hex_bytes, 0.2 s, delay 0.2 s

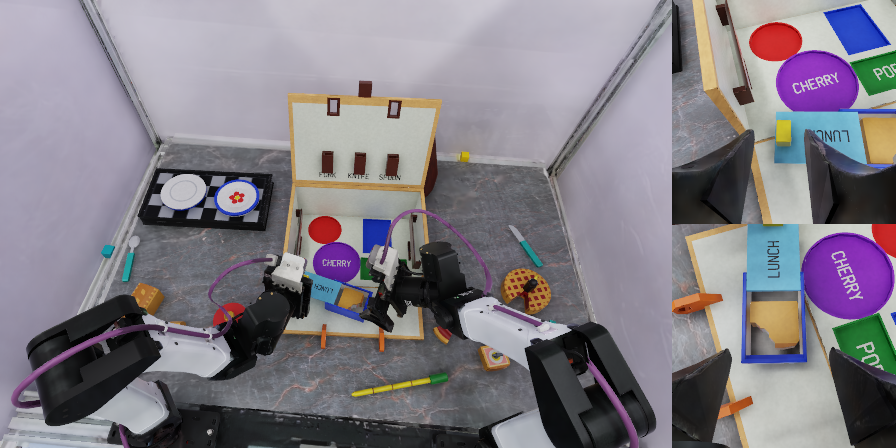R 84 808 356, -81 50 31, 35 -1 94, 86. L -67 795 386, 32 27 91, 94 1 -33, 42. Camera 884, 1 83 55, 100 -2 0

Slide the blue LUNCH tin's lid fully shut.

8038007FE8008008000107FF7F980680080080084E
